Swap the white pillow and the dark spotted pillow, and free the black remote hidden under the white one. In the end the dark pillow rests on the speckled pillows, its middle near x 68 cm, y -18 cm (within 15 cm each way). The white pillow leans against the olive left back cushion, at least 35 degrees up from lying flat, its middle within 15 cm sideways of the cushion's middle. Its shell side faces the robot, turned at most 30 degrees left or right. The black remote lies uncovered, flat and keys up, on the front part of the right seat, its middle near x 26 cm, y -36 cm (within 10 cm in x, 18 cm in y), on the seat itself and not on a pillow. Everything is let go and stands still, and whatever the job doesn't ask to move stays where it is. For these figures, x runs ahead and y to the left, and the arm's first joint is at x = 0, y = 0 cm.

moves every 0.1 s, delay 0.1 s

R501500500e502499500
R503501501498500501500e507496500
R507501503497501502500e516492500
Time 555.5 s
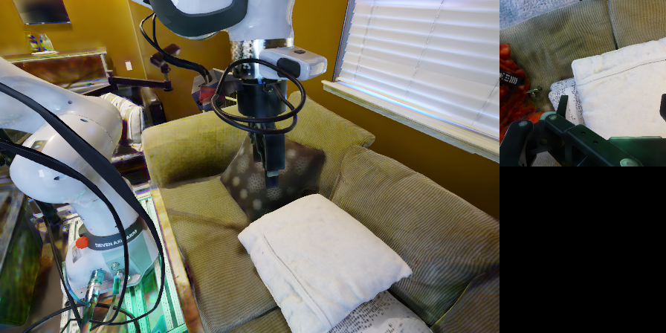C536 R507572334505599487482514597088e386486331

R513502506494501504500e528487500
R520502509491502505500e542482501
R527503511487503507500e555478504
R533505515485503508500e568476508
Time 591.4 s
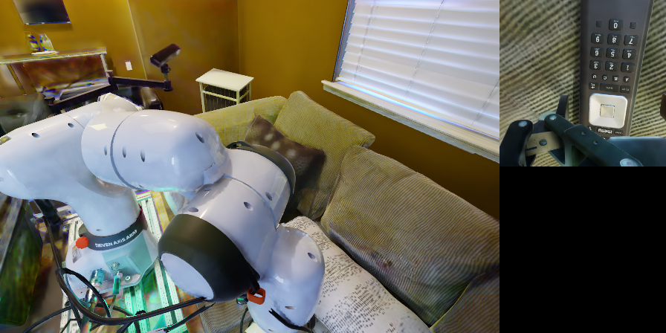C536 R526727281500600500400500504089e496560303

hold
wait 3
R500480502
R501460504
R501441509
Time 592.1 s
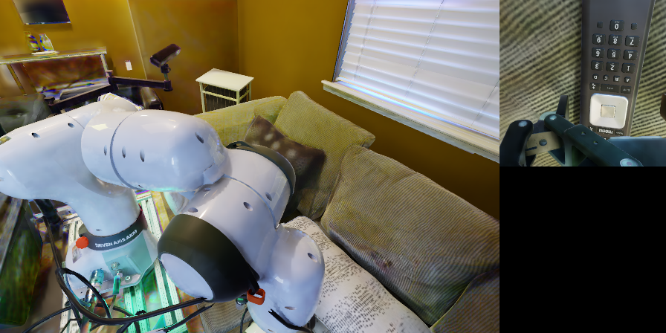C536 R526727281501600500400501504089e496559303

R500427515
R498420530504503502500
R495419543507506502500
R491439539507506503500e488435510
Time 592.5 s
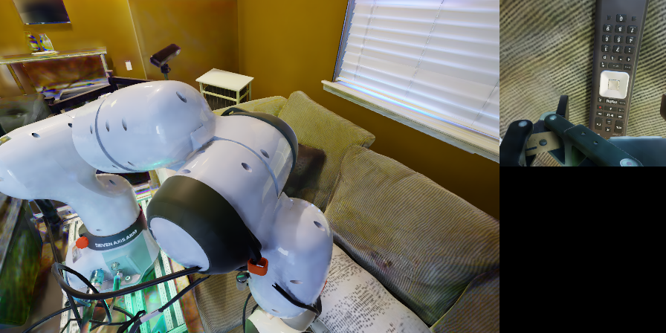C536 R530711283503600500400503504089e495546304

R490442545508508503500e484438509
R489443549509509502500
R491439556510510502500
R492434559511511502500
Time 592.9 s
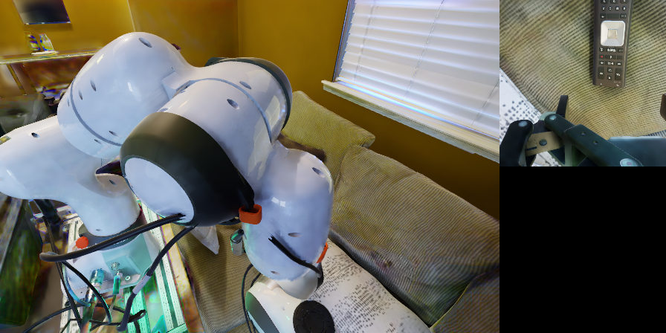C536 R531696296504600507400504509089e492530306

R493431560511511502500
R492429560511511502500
R491431560511512502500
R490433560511512502500
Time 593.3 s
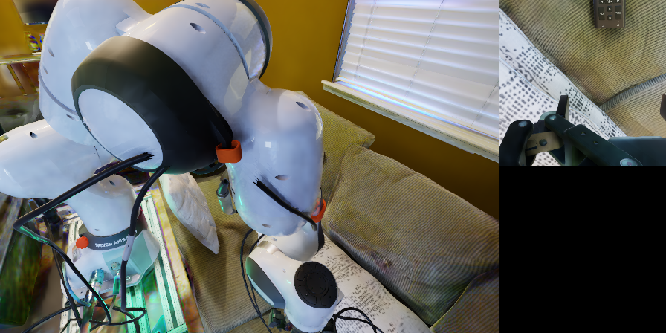C536 R534680314507598517402504517089e486516309

R489439563510511503500
R489444565509510504500
R488455560507508505500e474464522
R488463554506507505500e479471521
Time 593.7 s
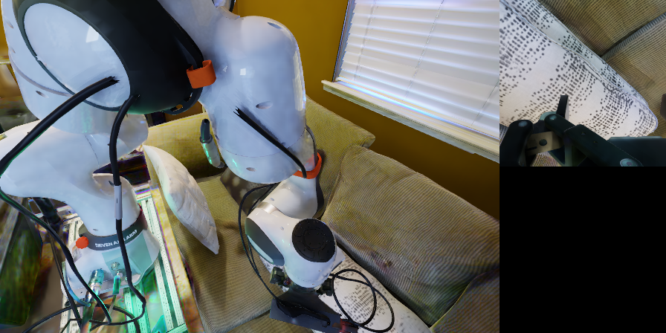C536 R535664333510596527403503525089e479504313

R487470548505506505500
R487479532503505505500
R489481532503506505500
R490481536503506505500
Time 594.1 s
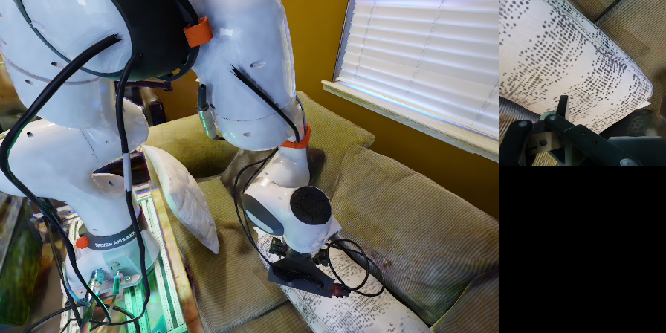C536 R534657347509595531404500528089e475499317

R491479543504506505500
R492481536503505505500
R492481537502505505500
R492480538502505505500
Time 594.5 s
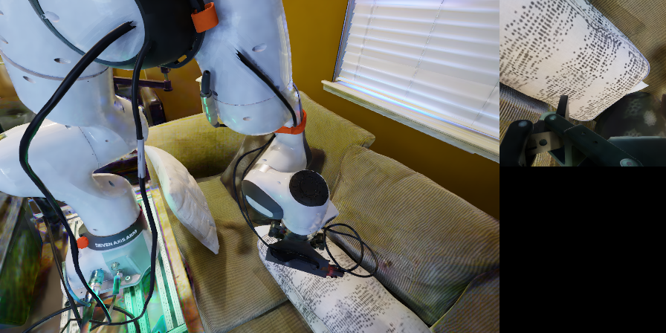C536 R534653358509593534405498530089e475497320

R492479543502505505500
R492482535502505505500
R492481536502505505500
R492481538502505505500
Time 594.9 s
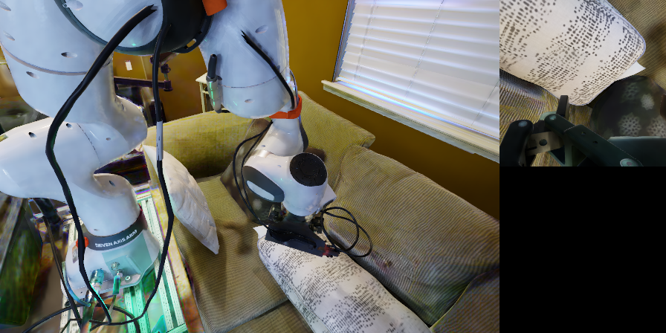C536 R535649370508593537405495532089e474495325

R492479543502506505500
R493482536502505505500e490489517
R495481538502505505500e490490517
R496481538502505505500
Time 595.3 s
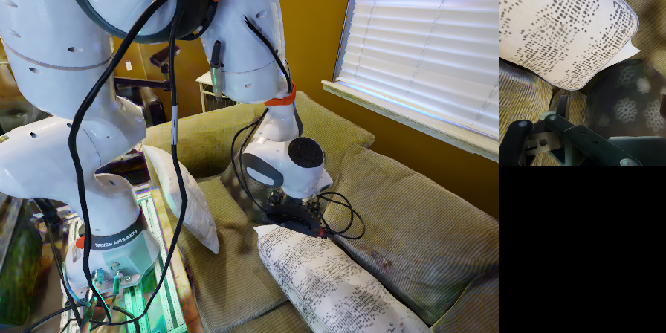C536 R534645381507592539406493534089e473494329

R496480542503505505500
R496483535502504504500
R497483537502504504500
R497482539502504505500
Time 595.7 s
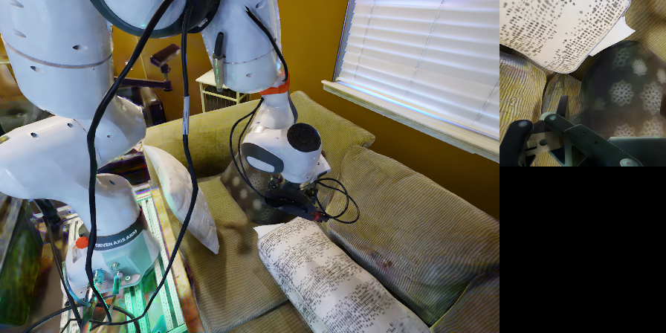C536 R534641392507591542407490535089e473493332

R497480545503505505500
R497482537502504504500
R497482539502505504500
R497482540502505505500
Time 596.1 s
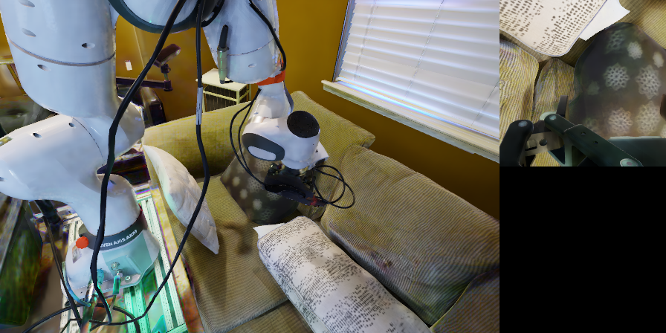C536 R534637403506589544408488536089e473492336

R497480545503506505500
R497483538502505505500
R497484539502505505500
R498484541503505505500
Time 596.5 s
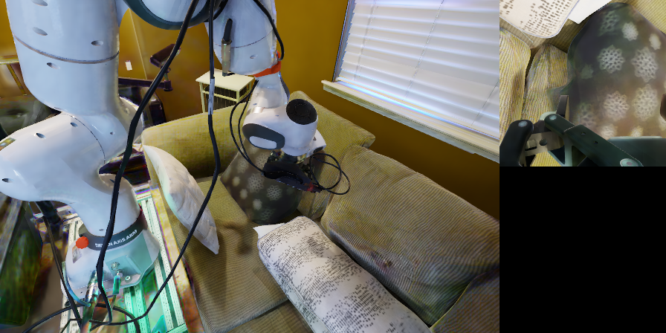C536 R534633415506588547409486538089e473492340

R498484546503505505500
R498488537503505505500
R498490540503505506500
R499493542503505506500
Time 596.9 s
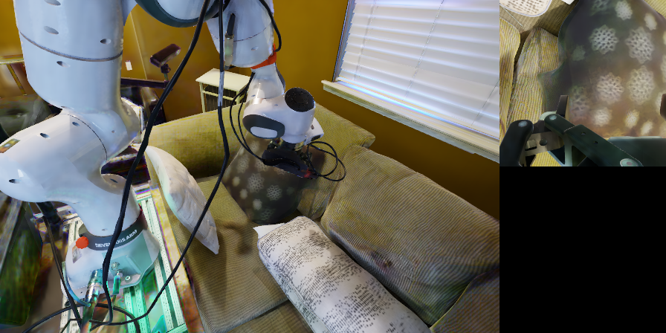C536 R534629426506587549409484539089e473492344

R500493548503505506500
R500496541503504506500
R500498543503504506500e511511516
R501500544503504506500
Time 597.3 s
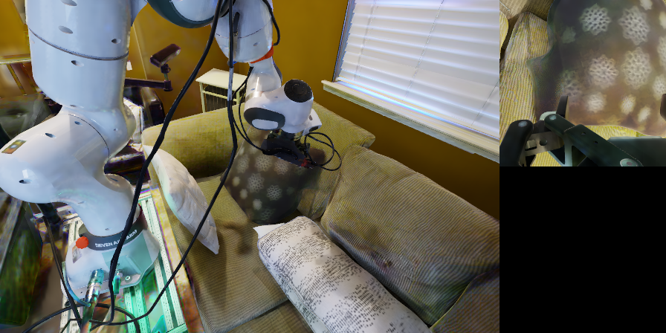C536 R535626438506586551411482541089e474493349

R502501549503504506500
R502503540502504505500
R502505543502504504500
R503506545502504504500
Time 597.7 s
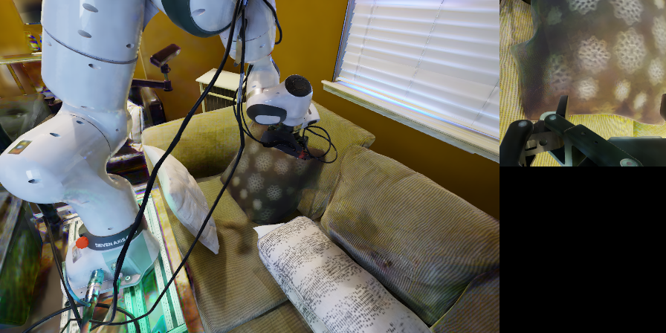C536 R535625450504584554412478542089e476496353

R504506550502504504500
R504506541502503504500
R505508543502503503500
R506510544501503503500
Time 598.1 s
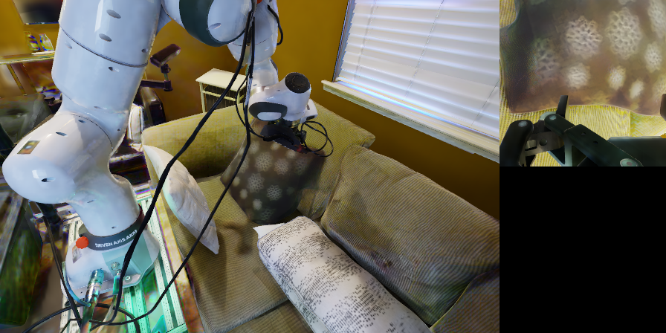C536 R535625462504582556413475542089e479500359

R506512549501504504500
R504511542501503504500
R503512544501503504500
R505513545502503504500
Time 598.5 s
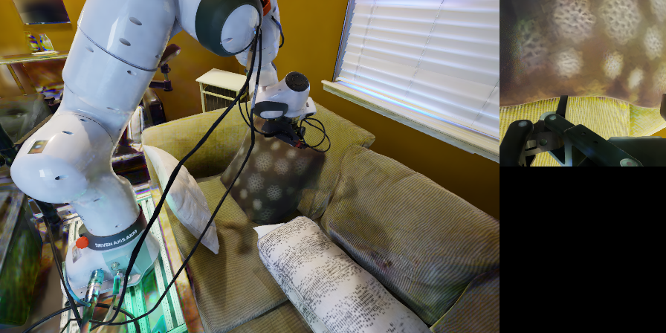C536 R537626473503581558414473543089e481505366

R506514550502503504500
R504513542501503503500
R503515544501503504500
R504515546501503504500e505530529
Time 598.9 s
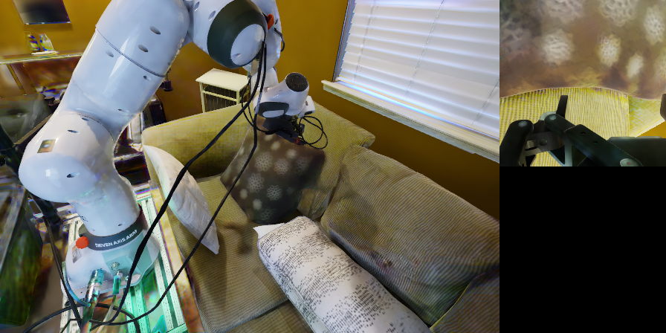C536 R538628485503580560415471543089e483511372

R504515551501503504500
R503514542501502504500
R503516543501502504500
R503516545501502504500
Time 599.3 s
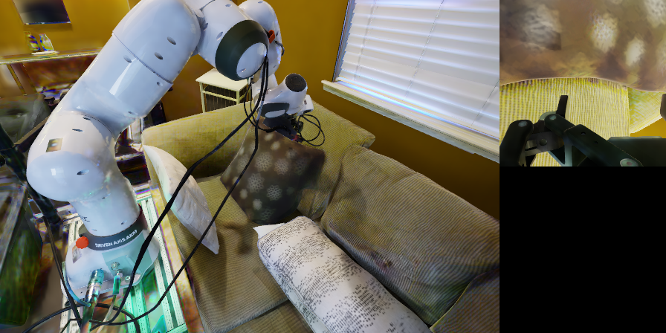C536 R540630496504578563416469544089e485518379

R503516548500502504500
R501514543500502504500
R500513540500502504500
R500512536500501504500
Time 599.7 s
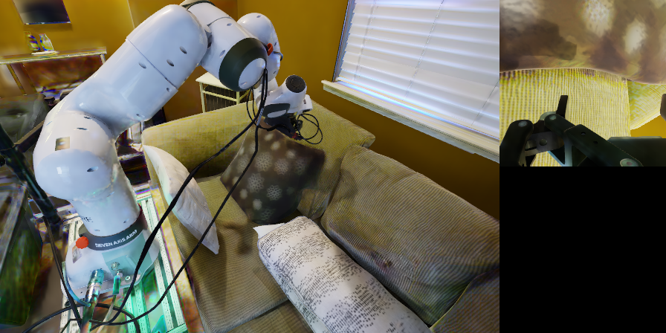C536 R541633507504576564417467544089e485526386

R501512532499501503500
R500511528499501503500
R499510524499501503500
R497509521499501503500
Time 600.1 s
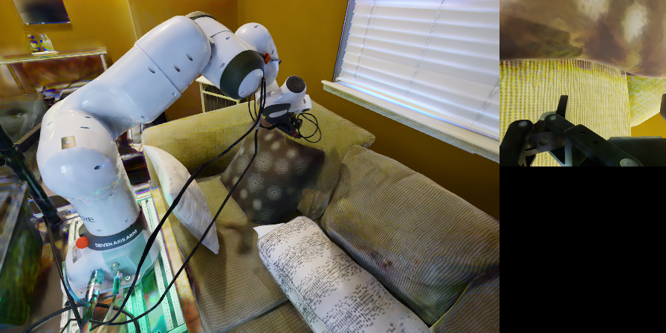C536 R543634515503575566417465544089e484532391

R497509518498501503500
R496509517498500503500
R495508516498500503500
R495508516498500503500
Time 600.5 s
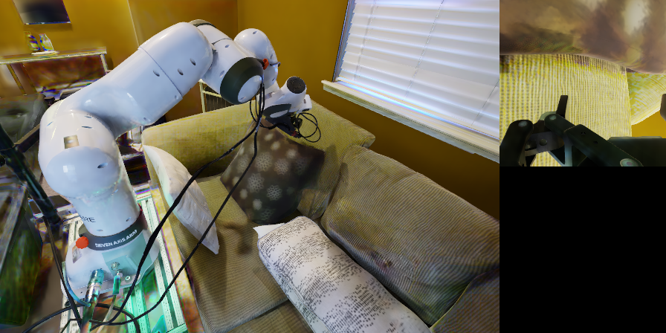C536 R544635519503575566418464544089e483536393

R495508514498501502500
R494507511497500502500
R493507508497500502500
R493506506497500502500
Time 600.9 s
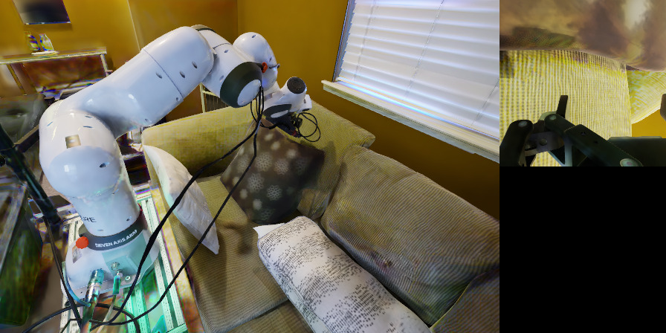C536 R544636521503574567418464544089e483538395

R493506505497500502500
R492506505497500503500
R493505505498500502500
R495503504
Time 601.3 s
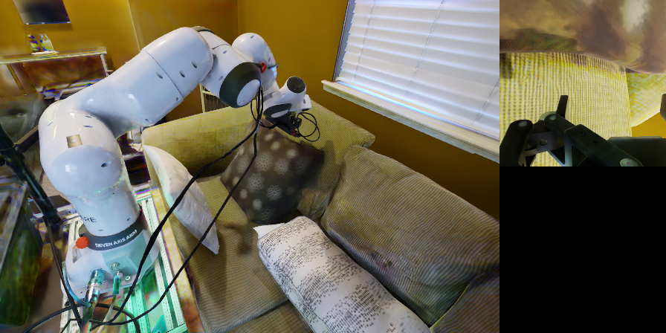C536 R543637522502575566418463545089e482539395

R498502502
R500501499
R501500498
R501499498
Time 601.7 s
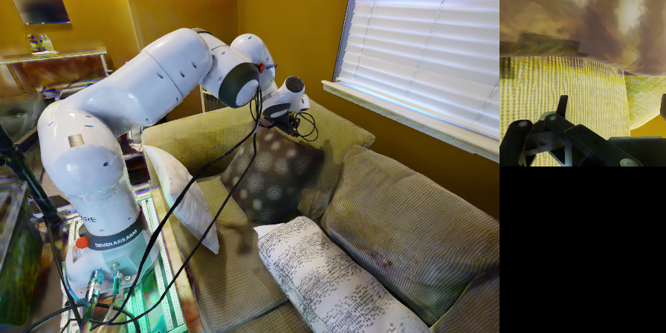C536 R542638523502576565419463545089e481540397

hold
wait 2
R505511504500500501500
R510523508499500502500
R515534513
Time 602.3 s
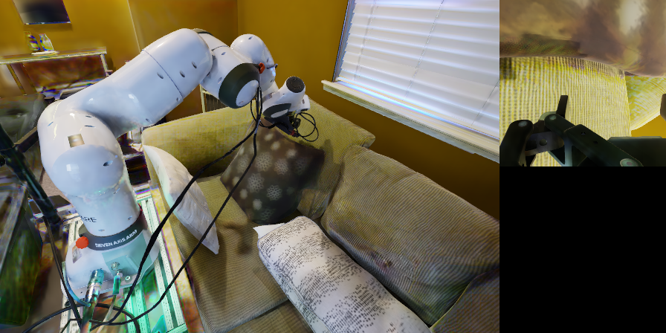C536 R542638523501576565419463545089e481541397

R519542517499501501500
R515540518
R512535517
R508528514
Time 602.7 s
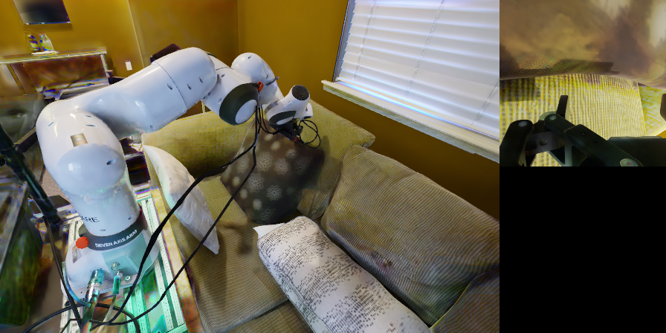C536 R546649524499578563420462546089e481553400

R506523511
R501518506
R497516502
R491517497
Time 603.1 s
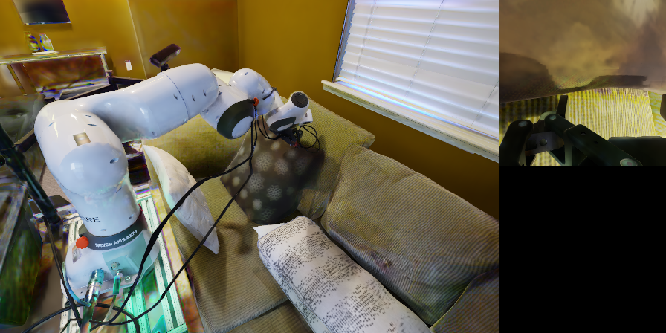C536 R548655526500577564420462546089e479563401

R488520495
R483521491
R478521488
R470515482500497500500
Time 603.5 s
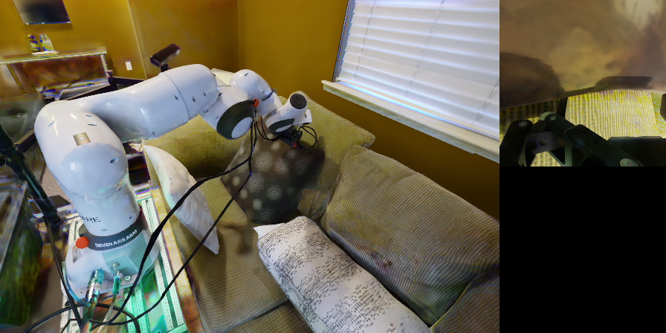C536 R548656527502576565420462547089e479563401

R463509477499496500500
R455503472497493500500
R448498467494490500500
R440494462491486499500
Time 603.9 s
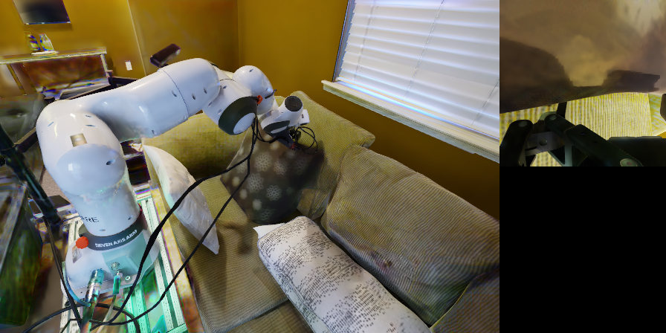C536 R546654525505574567418466545089e481557399

R433490458488483497500
R429490455487481496500
R438497460488485497500e497441484
R438499457488484496500
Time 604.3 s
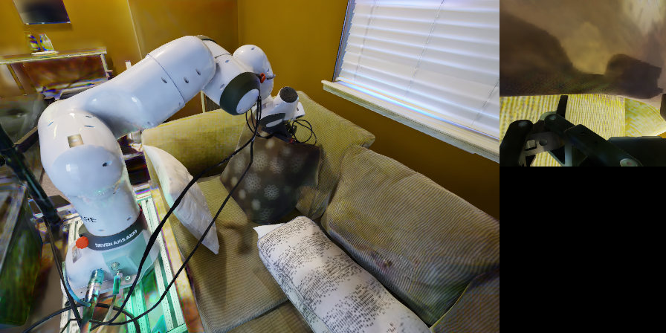C536 R537647520502578563411474536089e482543397

R447505461490488498500
R444504458489486498500
R441503454488483496500
R443505455489484497500
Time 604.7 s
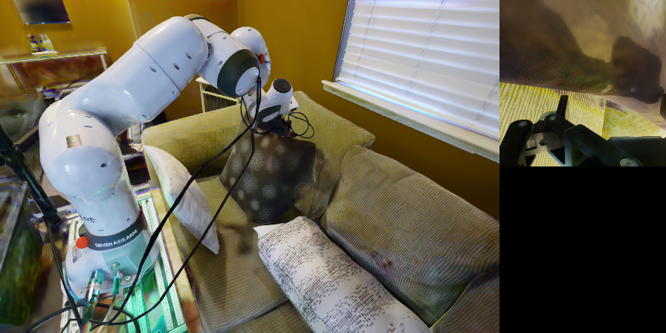C536 R529642515501581558405482527089e481531394

R440505451488482495500
R438505448487480494500
R446509454489484496500
R452512458490487498500
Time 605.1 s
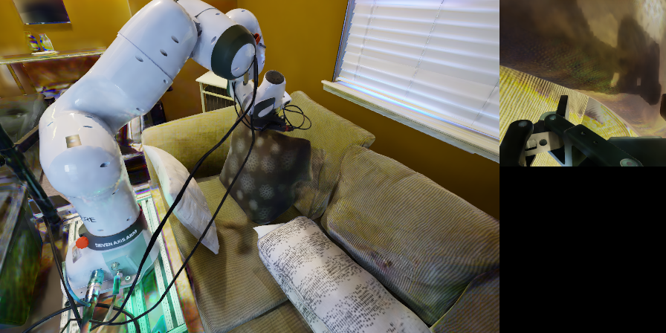C536 R521638509500585553401491514089e478521391

R450513455490485496500
R446513450488481493500
R450514454489484494500
R447513450489483493500
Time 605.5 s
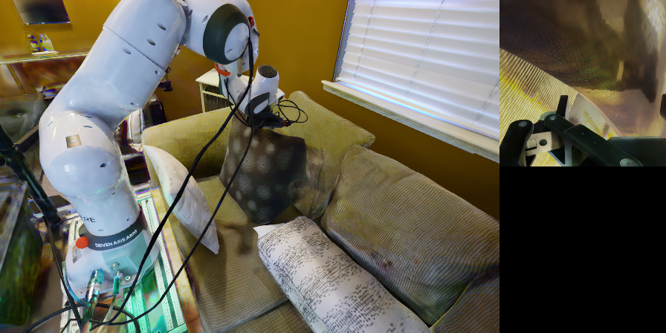C536 R514635503500588548400499501089e474514388

R444513446488480492500
R450516451490483494500
R448516448489482493500
R447516444488480492500
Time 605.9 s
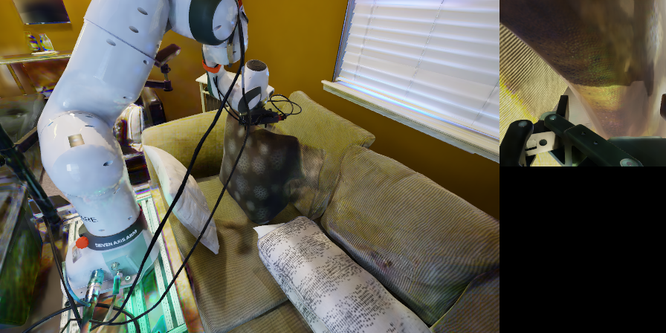C536 R506632496501590543401508486089e468506386

R454518450489483494500
R452518447488482494500
R450518443488480493500
R457520449489483495500
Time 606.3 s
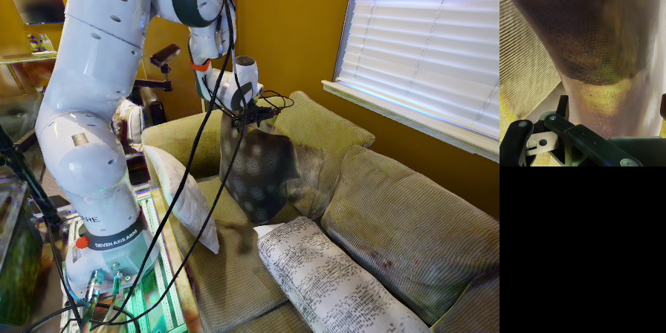C536 R498630489504593537406516471089e462499384

R454519446489482494500
R452519443488480493500
R459520450490484495500e484486490
R458520446490484496500e485486488
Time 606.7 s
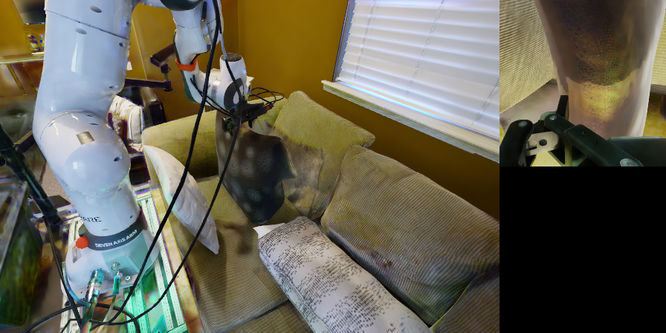C536 R490629481507595532414522454089e456494381

R457520444490484497500
R455520440490483497500
R453520437490483497500
R454520436490484497500
